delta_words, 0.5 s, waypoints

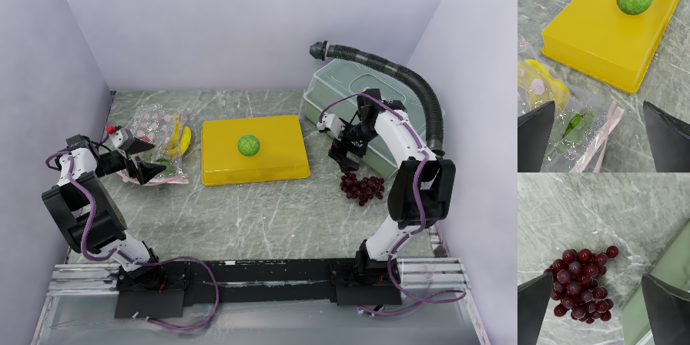R 285 816 541, -33 93 16, 34 -4 94, 87. L -292 772 510, 83 19 53, 55 -2 -84, 87. Camera 942, 1 86 51, 100 -1 0

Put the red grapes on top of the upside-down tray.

R right 56 up 5 near 46 tipnear 4 ccw 17 tipright 8 open 1 L right 0 tipaway 0 open 1
